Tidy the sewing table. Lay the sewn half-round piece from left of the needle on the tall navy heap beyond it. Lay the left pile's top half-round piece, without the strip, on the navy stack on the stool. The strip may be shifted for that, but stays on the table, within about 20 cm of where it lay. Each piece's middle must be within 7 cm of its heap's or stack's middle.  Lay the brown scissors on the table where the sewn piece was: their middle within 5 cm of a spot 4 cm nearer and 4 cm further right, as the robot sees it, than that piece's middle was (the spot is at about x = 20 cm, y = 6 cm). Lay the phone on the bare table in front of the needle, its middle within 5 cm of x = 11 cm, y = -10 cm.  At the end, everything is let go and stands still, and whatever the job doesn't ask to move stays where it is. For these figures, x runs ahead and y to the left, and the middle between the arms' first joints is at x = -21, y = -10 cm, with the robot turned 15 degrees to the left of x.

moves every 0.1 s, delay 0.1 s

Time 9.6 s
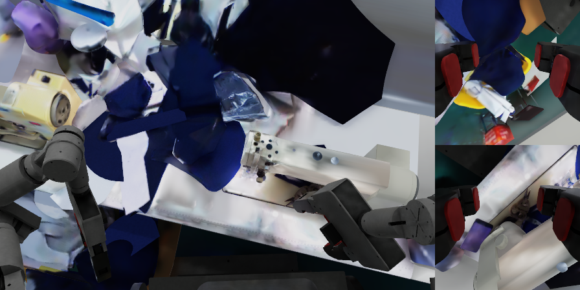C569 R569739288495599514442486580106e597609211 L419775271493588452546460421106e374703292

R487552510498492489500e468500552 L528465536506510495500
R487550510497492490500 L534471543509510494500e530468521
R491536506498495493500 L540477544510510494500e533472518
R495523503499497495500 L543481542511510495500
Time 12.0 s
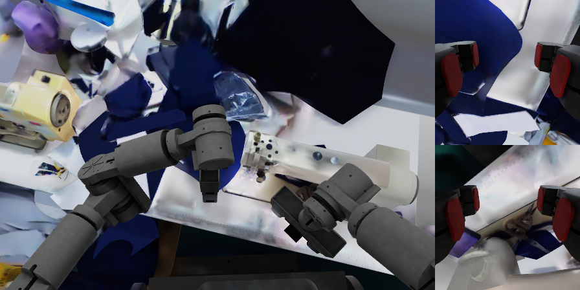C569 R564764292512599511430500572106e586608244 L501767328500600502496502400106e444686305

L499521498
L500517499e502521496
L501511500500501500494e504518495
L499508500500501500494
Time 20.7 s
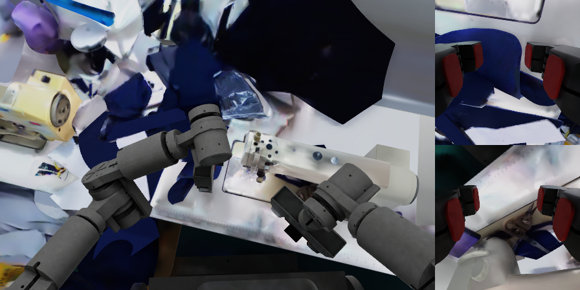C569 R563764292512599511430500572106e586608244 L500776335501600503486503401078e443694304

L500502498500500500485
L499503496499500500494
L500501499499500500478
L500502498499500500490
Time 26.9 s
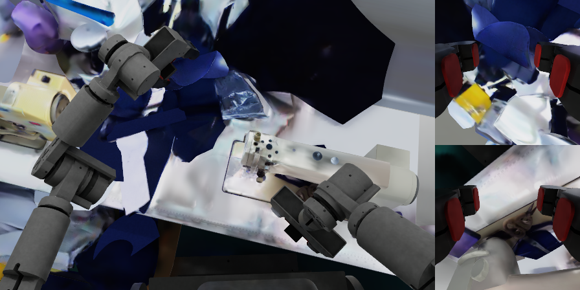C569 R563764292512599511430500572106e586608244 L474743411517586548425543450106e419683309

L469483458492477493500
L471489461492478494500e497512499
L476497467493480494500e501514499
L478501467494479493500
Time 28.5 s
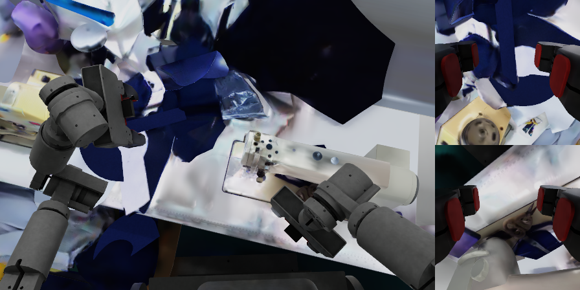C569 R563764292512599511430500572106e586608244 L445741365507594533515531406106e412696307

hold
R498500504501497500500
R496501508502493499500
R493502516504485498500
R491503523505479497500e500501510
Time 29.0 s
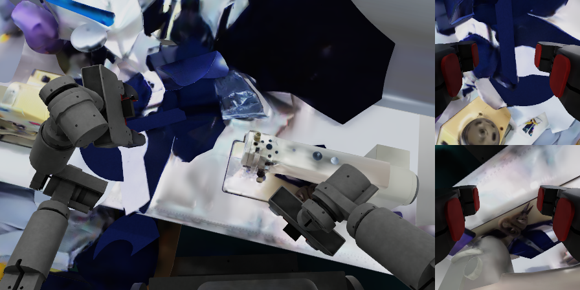C569 R562764294511598514425499566106e586608245 L445741365507594533515531406106e412696307

R489503527506477497500e501501512
R489503527506475497500
R489504527506476497500
R490505526506478497500
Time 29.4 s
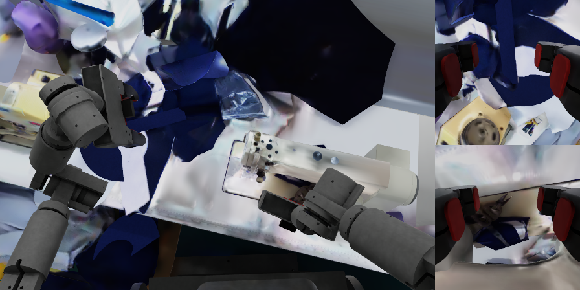C569 R557766306508596527407497536106e585609248 L445741365507594533515532406106e412696307

R495509524506479497500
R499512524506480497500
R501513517503487498500e498504514
R502514510501493499500e497505515
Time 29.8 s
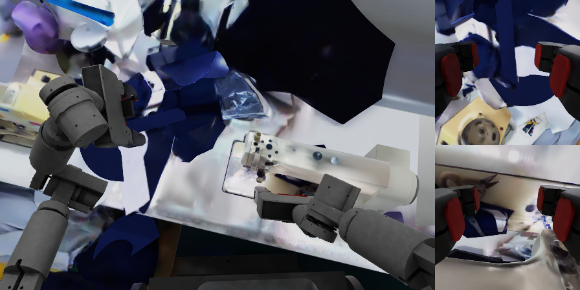C569 R555770316502593536400499507106e583610251 L445741365507594533515532406106e412696307

R501513505501497500500
R500511503
R499507500
R498502498
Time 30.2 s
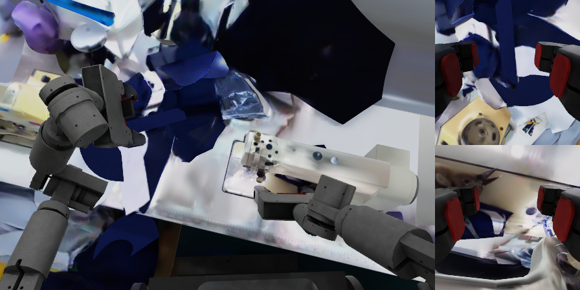C569 R555774319501593538400500502106e581612254 L445741365507594533515532406106e412696307

R494501495500501501500e502500504
R491501493499502502500e501500503
R487500493499503502500
R483499492500504503500
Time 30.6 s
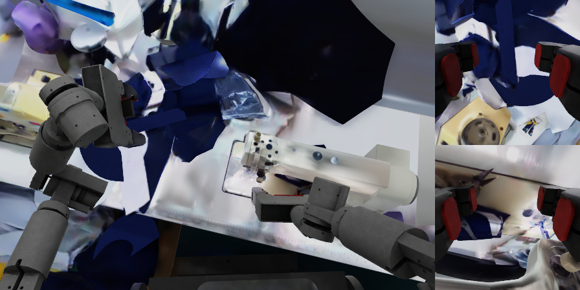C569 R552775317500593537400499503106e580612255 L445741365507594533515532406106e412696307

R483499493500504503500
R483499495499504503500e500501504
R488499496499503502500e502500507
R493499497
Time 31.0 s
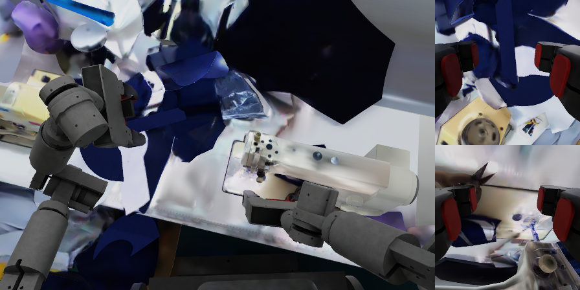C569 R545775313498593536401495509106e579613253 L445741365507594533515532406106e412696307

R498500499
hold
hold
hold
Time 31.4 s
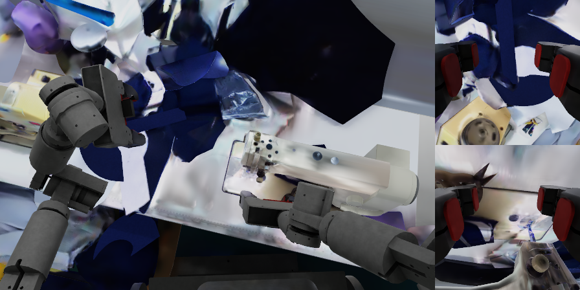C569 R544774313498593536401494510106e579613254 L445741365507594533515532406106e412696307

R495500501500501502500
R491499502
R482498503501502503500
R474498504501503505500
R471498505500503505500
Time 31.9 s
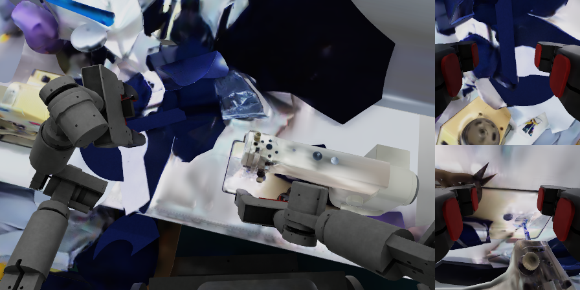C569 R538774314495593537401490512106e578614257 L445741365507594533515532406106e412696307

R471497507500503505500
R471498508501503505500
R471498509501503505500
R472498510501502505500
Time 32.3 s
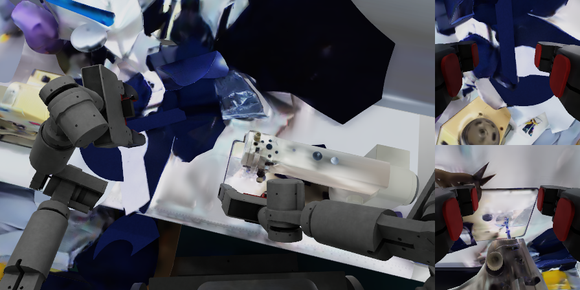C569 R526773317490592538403482517106e579617266 L445741365507594533515532406106e412696307

R472498510501502505500
R473498511502502505500
R473497512502501504500
R474497515502501504500
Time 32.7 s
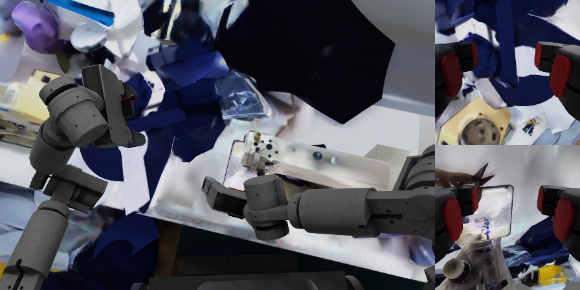C569 R515772320485591539405476520106e579623277 L445741365507594533515532406106e412696307

R500500500500500500500
R500500500500500500500
R492499506
R493499504
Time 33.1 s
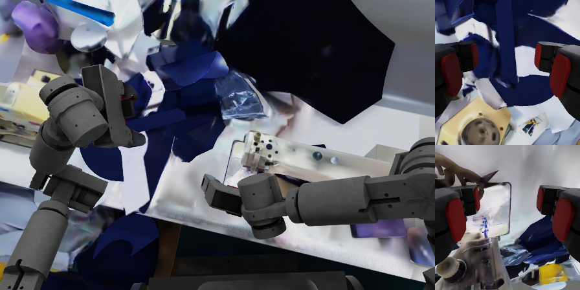C569 R512771323484590541406474521106e581626283 L445741365507594533515532406106e412696307

hold
Re497496492
Re497496492
hold
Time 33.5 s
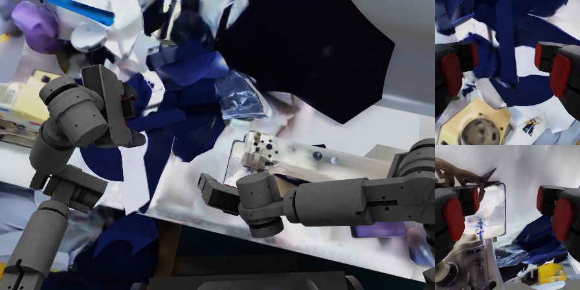C569 R511771323484590541406473521106e580626282 L445741365507594533515532406106e412696307

hold
hold
hold
hold
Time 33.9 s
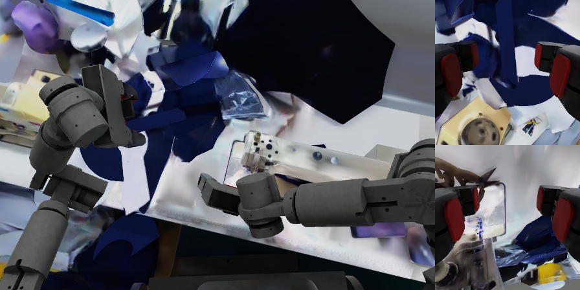C569 R511771323483590541406473521106e579626281 L445741365507594533515532406106e412696307

hold
hold
hold
R496499502
R493499505501500501500
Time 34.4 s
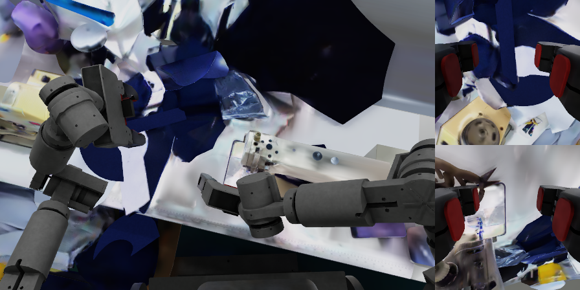C569 R511771323484590541406473521106e579627282 L445741365507594533515532406106e412696307

R486498510502501502500
R480497514503502503500
R477498516503502504500
R478498517503501504500e505545534
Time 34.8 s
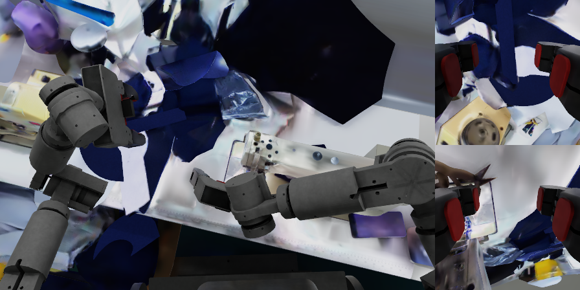C569 R504770327481588544407469521106e580636292 L445741365507594533515532406106e412696307

R480498519503502504500
R481498521503502504500
R485498524504502504500
R487498525504502504500
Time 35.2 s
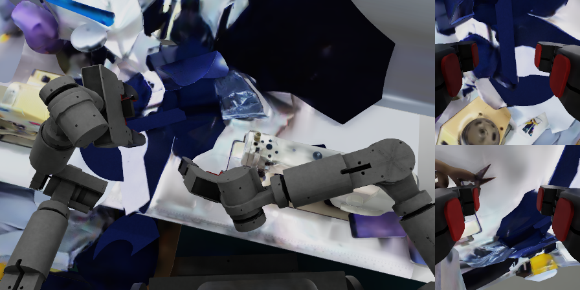C569 R495769335476584548410462522106e581653302 L445741365507594533515532406106e412696307

R488497525503502504500
R490497525503502504500
R493498518502502503500
R496499511e498494497
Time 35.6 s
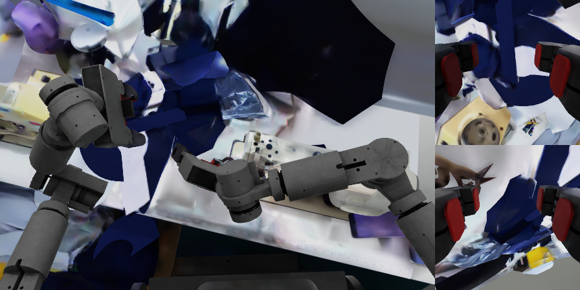C569 R490768345472581552413456522106e581657304 L445741365507594533515532406106e412696307

R498500505e498492496
hold
hold
hold
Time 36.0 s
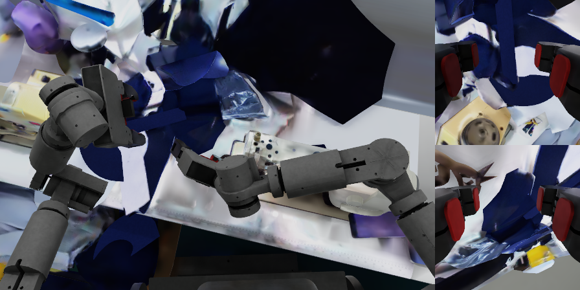C569 R489768348472580553414455523106e581656304 L445741365507594533515532406106e412696307

Re499495498
Re499494497
Re499494497
R500495499
R500491499
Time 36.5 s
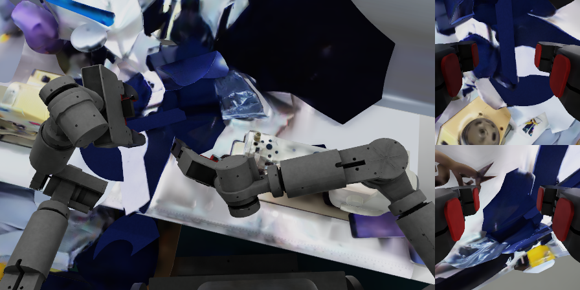C569 R489768348472580553414455523106e581656304 L445741365507594533515532406106e412696307

R503483495e500472489
R505476491e502461484
R515483473494500497500
R527494455489499494500
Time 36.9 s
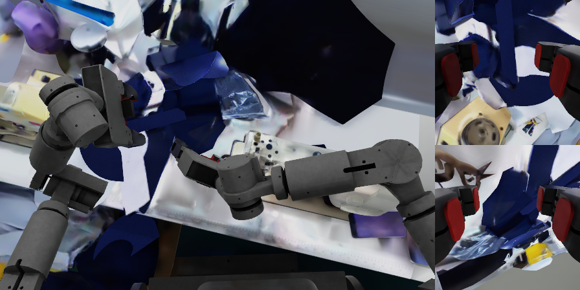C569 R491760344473581551413456523106e582646300 L445741365507594533515532406106e412696307

R533498450488499494500e514465486
R535498452489499494500e515460481
R539498457489499494500
R543499462489498494500
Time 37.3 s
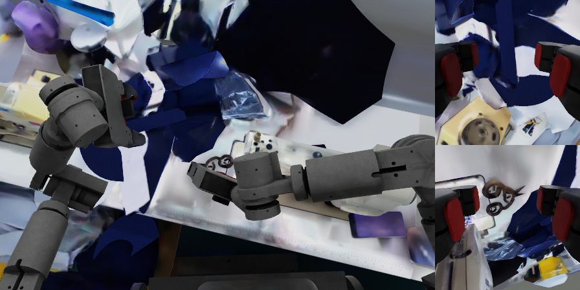C569 R506759324481591537409469528106e589634296 L445741365507594533515532406106e412696307

R549500467489498495500e532473490
R552501470490498495500e534468484
R553500473490498495500
R553501474490497495500
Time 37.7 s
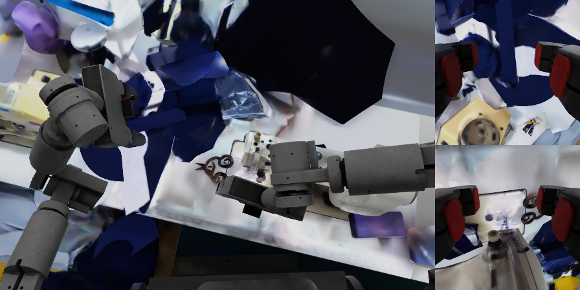C569 R527759310488597521406482528106e603626294 L445741365507594533515532406106e412696307

R555501476491497495500e536481486
R556501477492498496500e535476478
R555500480493499497500
R556500481493498497500
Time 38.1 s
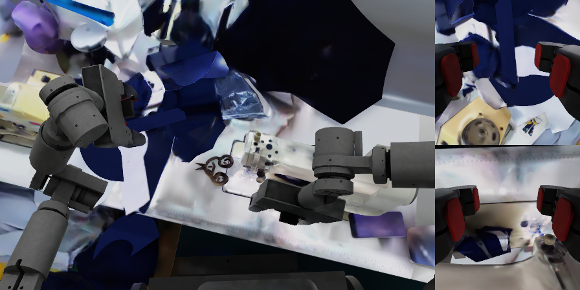C569 R552760300495599508404493526106e619620291 L445741365507594533515532406106e412696307

R557501483494498496500e539492484
R558501484494498496500e537490478
R558500483494498497500
R558500483494498497500
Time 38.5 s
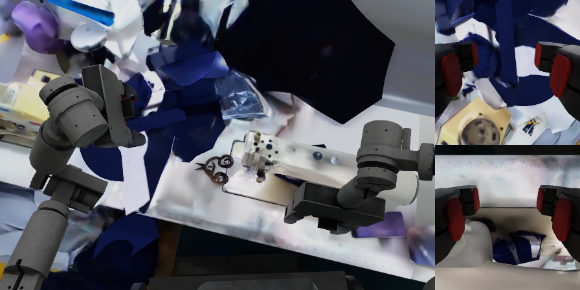C569 R577760293500600499403501523106e636619286 L445741365507594533515532406106e412696307

R558501484495498497500
R557501485496497497500e537500474
R558501485496496497500e534499468
R558500487497496497500
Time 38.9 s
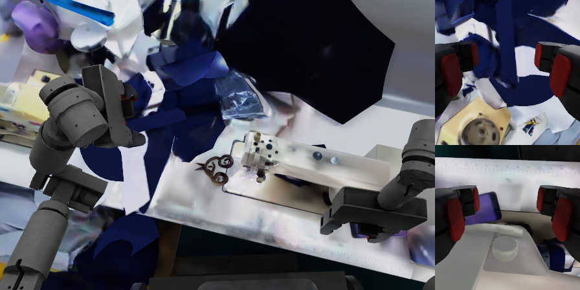C569 R602761287505599491402507518106e655621278 L445741365507594533515532406106e412696307

R559500488499495496500
R561500489500495496500
R558500490501494497500e532509456
R555500491501494497500e527509454
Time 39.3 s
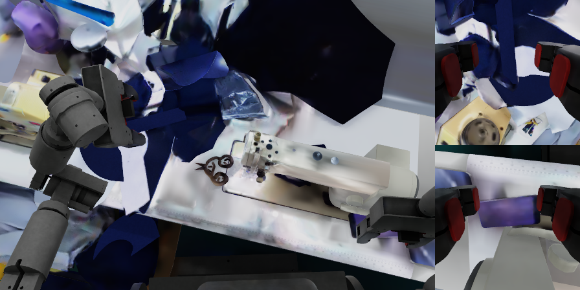C569 R627761283511599490401512510106e670625265 L445741365507594533515532406106e412696307

R539499494501496498500
R524500497501497498500
R511500498
R503500500
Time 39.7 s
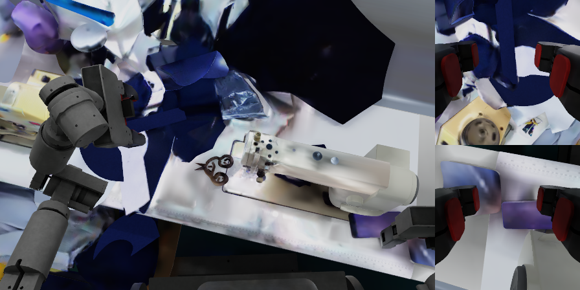C569 R642761281515599492401515504106e679629253 L445741365507594533515532406106e412696307

hold
hold
R508500504500498500500
R516501508501497500500
R532503516503494500500
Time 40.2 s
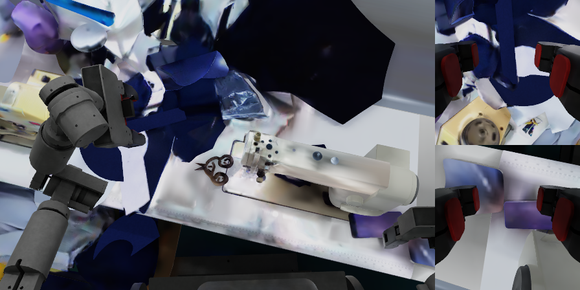C569 R644761282515599493401515502106e681631250 L445741365507594533515532406106e412696307

R545504523505490500500
R548506530506488500500
R546508535506487500500e517532470
R536513535506488500500e511524481
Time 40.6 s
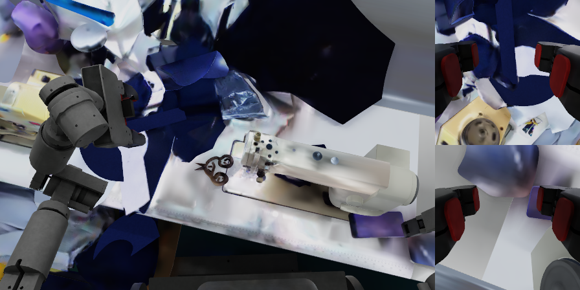C569 R662763293515599502402515487106e690643240 L445741365507594533515532406106e412696307

R526518535506489500500
R513519520503494500500
R503520505
R500515501e503507502
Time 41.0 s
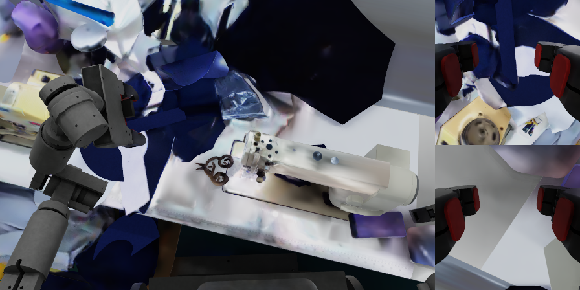C569 R670770305514598511404516476106e694651237 L445741365507594533515532406106e412696307

R500509501e503507500
R499505498
R496501497500499500500
R491500494
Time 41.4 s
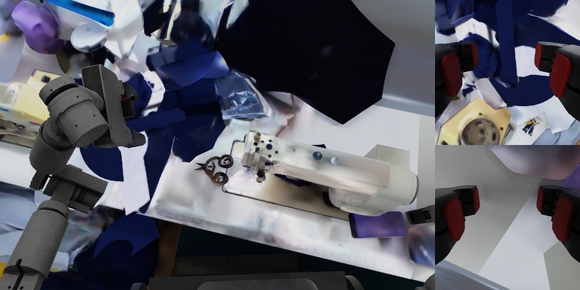C569 R669774305513599510404515476106e694652238 L445741365507594533515532406106e412696307

R487500492501500500500
R486499492
R485499491499500498500
R485499490498501495500e486469527
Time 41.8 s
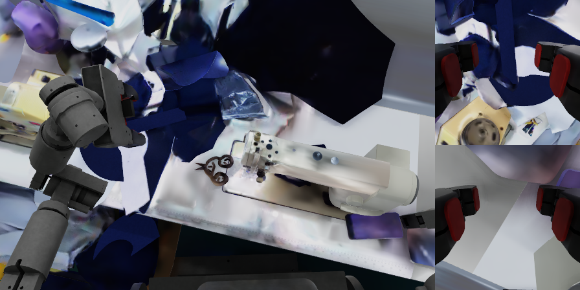C569 R664774302513598511404516477106e694651239 L445741365507594533515532406106e412696307

R486498490498502494500
R487497488497505495500
R487498485496507495500
R485499482496510496500e469468536
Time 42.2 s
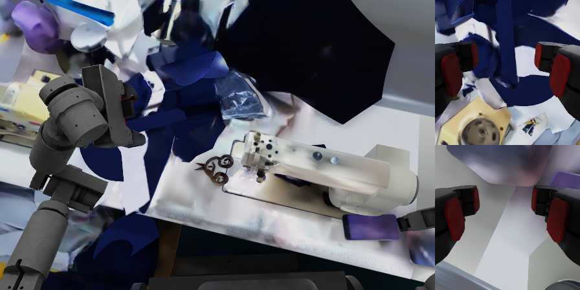C569 R658772297522597507404523483106e686638251 L445741365507594533515532406106e412696307

R484499480496512497500e468471531
R483499480497513498500
R483500481497514499500
R500500500500500500500
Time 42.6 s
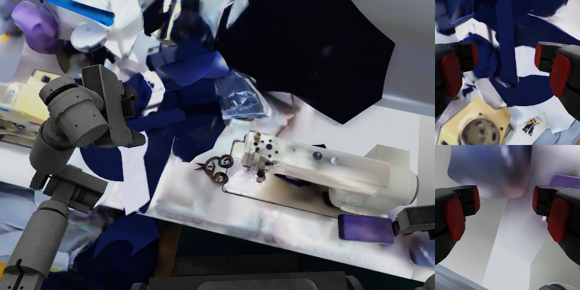C569 R654771291527596500404527498106e677629261 L445741365507594533515532406106e412696307

R500500500500500500500
R502500498500506499500
R503500501
hold
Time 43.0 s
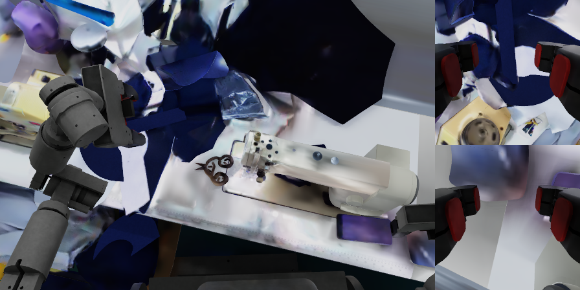C569 R655771291527596500404527500106e675629262 L445741365507594533515532406106e412696307

hold
hold
R502500496499503498500
R503499492498505495500
R499500492498502496500
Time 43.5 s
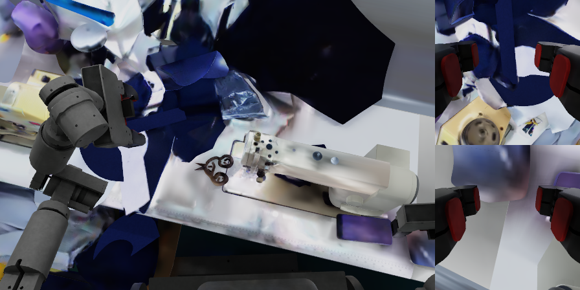C569 R656771290530596498405530503106e673628264 L445741365507594533515532406106e412696307

R495501494499500497500
R491501496e480488512
R488501495500501500500e481488508
R487500495500503500500
